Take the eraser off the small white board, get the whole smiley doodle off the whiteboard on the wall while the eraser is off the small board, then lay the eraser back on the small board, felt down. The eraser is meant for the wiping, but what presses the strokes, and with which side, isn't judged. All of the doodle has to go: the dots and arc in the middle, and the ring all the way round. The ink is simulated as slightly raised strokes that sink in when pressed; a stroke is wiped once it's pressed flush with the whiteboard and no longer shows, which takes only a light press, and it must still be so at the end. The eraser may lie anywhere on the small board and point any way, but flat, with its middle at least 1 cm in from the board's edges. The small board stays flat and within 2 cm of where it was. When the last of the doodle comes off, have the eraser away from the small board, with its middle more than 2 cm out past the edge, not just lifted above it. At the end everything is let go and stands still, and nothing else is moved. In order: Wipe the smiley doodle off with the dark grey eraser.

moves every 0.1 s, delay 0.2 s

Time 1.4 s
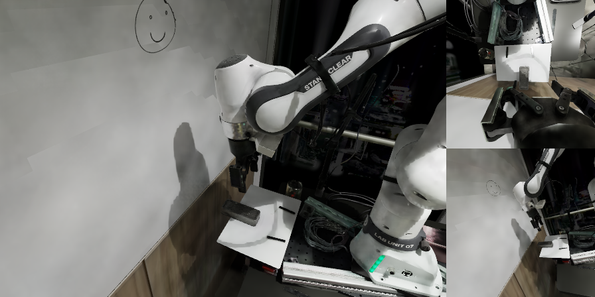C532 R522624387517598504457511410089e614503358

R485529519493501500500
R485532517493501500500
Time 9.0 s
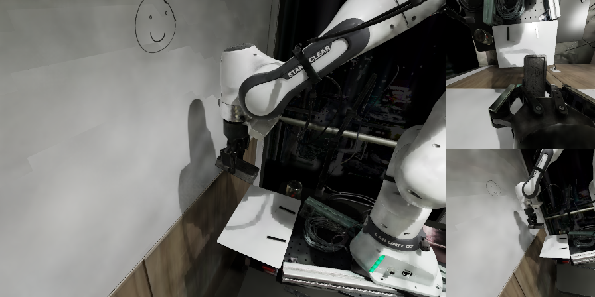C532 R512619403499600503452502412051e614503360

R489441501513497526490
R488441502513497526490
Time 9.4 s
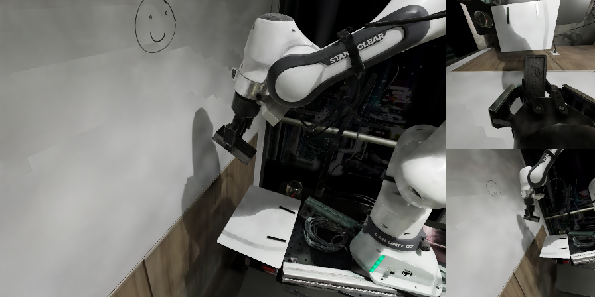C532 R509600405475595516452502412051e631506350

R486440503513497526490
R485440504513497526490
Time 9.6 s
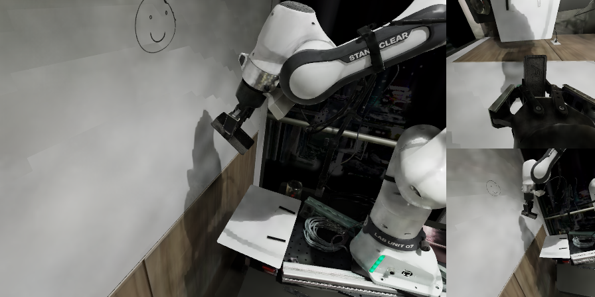C532 R507590406463590522452502412051e638509346

R484440504514497526490
R484439505514498525490
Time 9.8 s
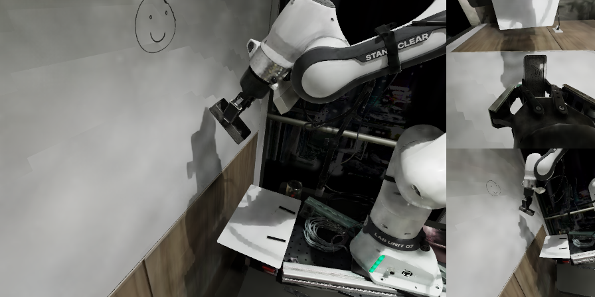C532 R506583407454585526452501412051e643511344

R484439506514498525490
R483439507514499524490
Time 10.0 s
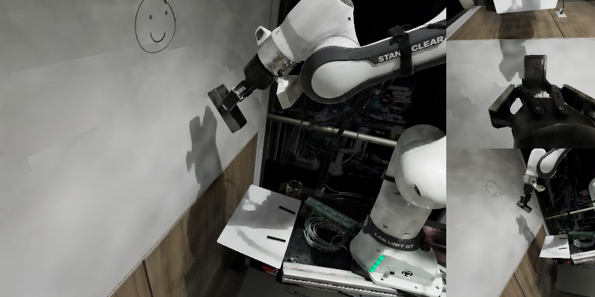C532 R503571408441574532453501412051e648513341

R483440509514499524490
R481437511514500524490
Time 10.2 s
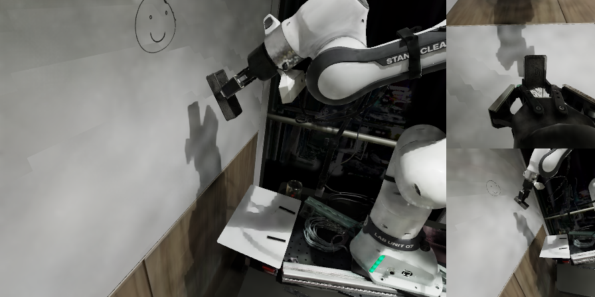C532 R501564408434566535453500412051e650515339

R480435513514500524490
R477431514513501521490
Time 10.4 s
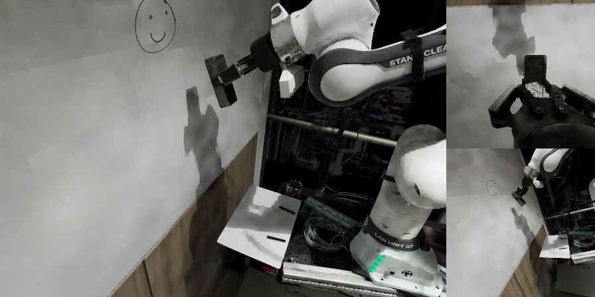C532 R498552409424552539454500411051e651516338

R474429516511501518490
R469425517508501513490
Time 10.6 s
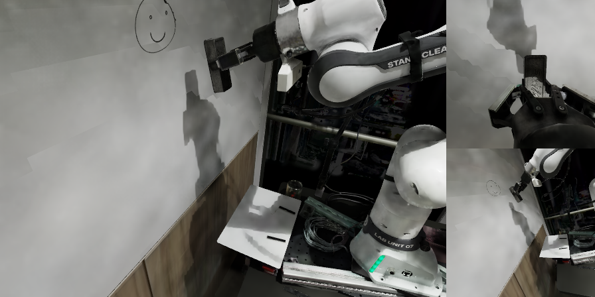C532 R497545410419542541454499411051e650516338

R465422519506500510490
R469443516504500506490
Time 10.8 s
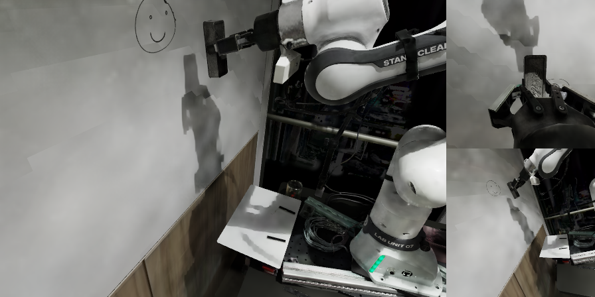C532 R495532411415529544454500411051e648515336

R475467514502500503490
R481488511
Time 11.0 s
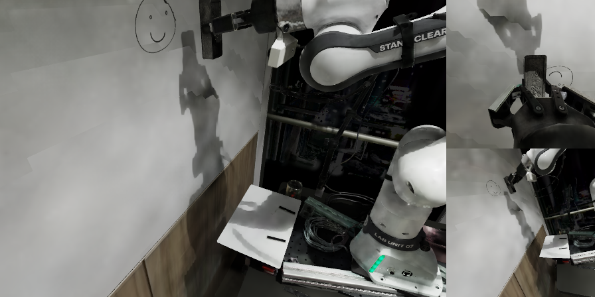C532 R492521413414523545454499411051e646514337

R486496509
R489497507
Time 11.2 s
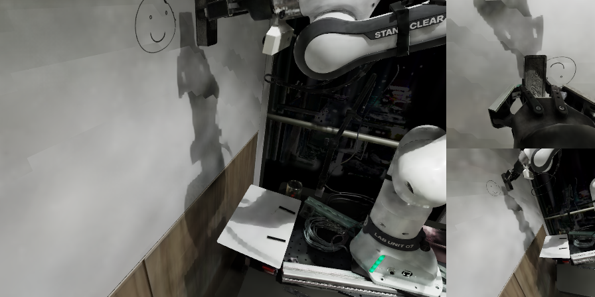C532 R490516414413521545454499411051e644513338

R490497507
R491497506
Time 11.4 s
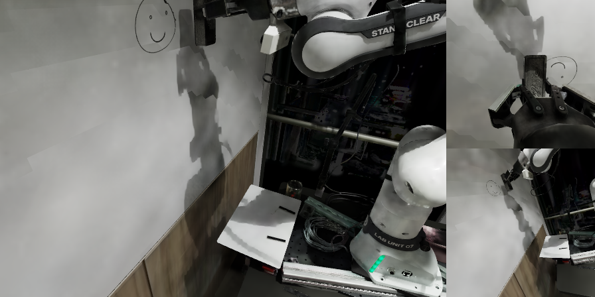C532 R489516414413522545454499411051e643512339

R493498505
R496499503
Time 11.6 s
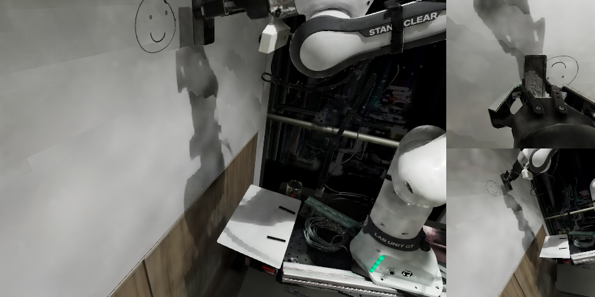C532 R488516415413522545453499411051e642512339

R498499501
hold
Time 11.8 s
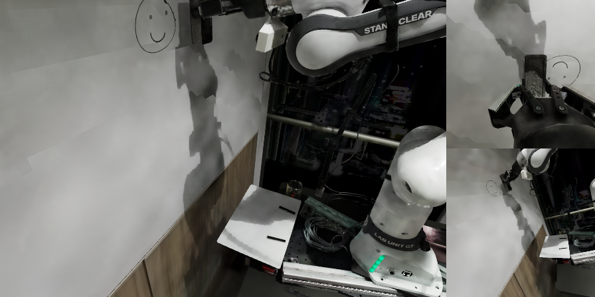C532 R487516415414522545453499412051e640511339

R502499499
R502500499
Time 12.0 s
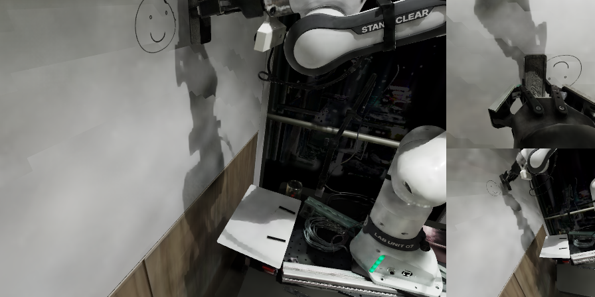C532 R486516416414522545453499412051e640511340

R502500499
R502500499
R502500499
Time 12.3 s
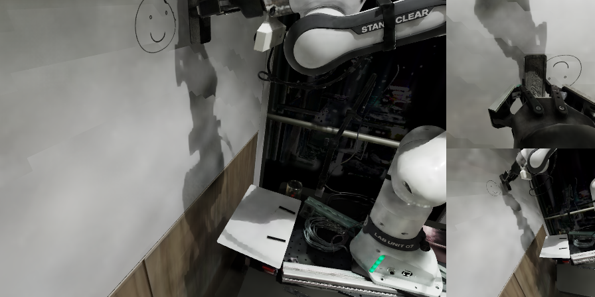C532 R486516416414522545453499412051e639511340

R502500499
R502500499
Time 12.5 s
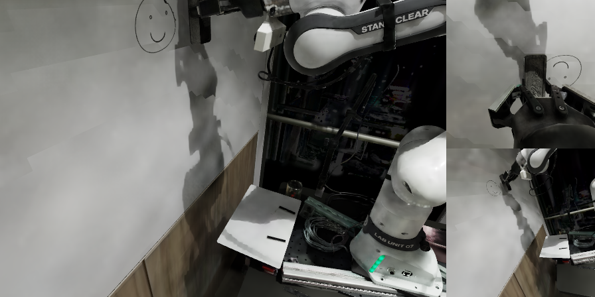C532 R486516416414522545453500411051e639511340

R502501499
R502501499
R502501499
R502502499
R502502500
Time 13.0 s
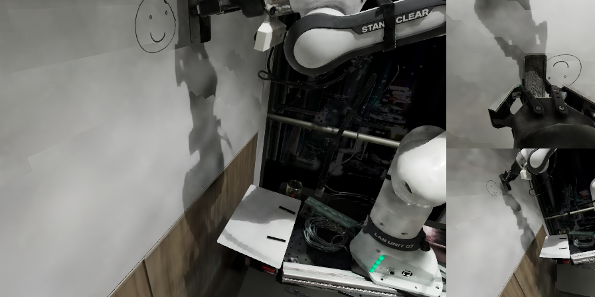C532 R486515416413521545454500411051e640511340

R501502500
hold
hold
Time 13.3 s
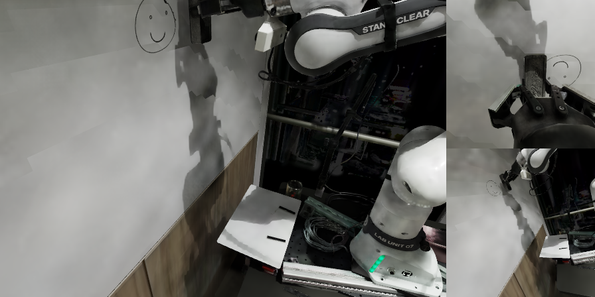C532 R486515415414522545453500411051e640511339

hold
hold
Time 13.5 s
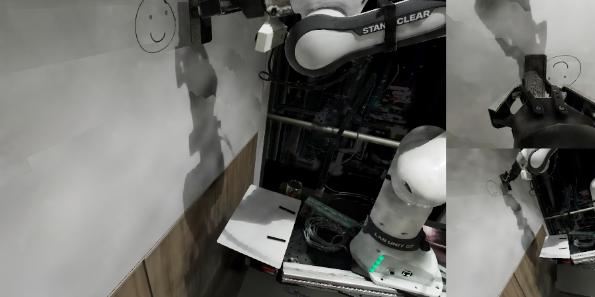C532 R487516415414522545453500412051e640511339

R498499502
R496498504
R495498505
R493497507
R491496509
R490496510
R488495511
R486494512
R486494512
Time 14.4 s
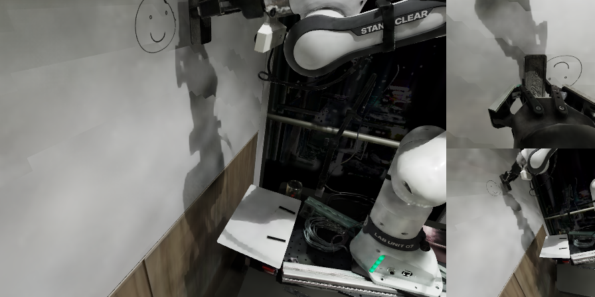C532 R486516416414522546453500412051e639510340

R486494512500499500490
R485494512
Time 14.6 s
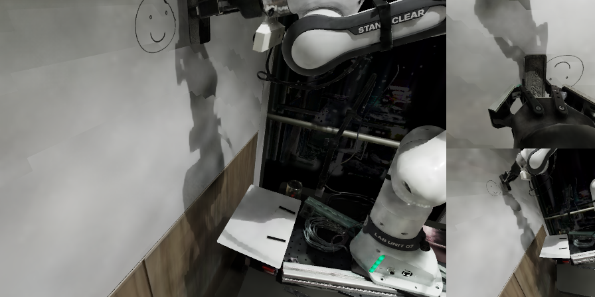C532 R485516417414522546453500412051e638510340

R486494510
R484495509
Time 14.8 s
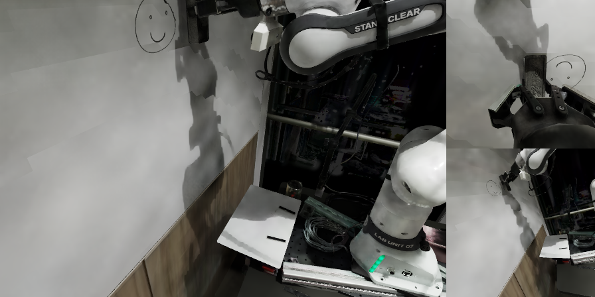C532 R484516418414522546453500412051e637509341

R483495508
R484496508
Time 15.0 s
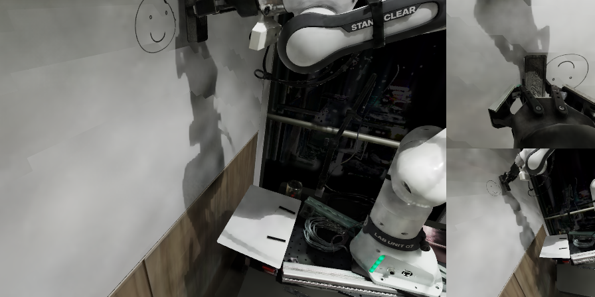C532 R484515419414522546453500412051e637509342

R484496508
R484496509
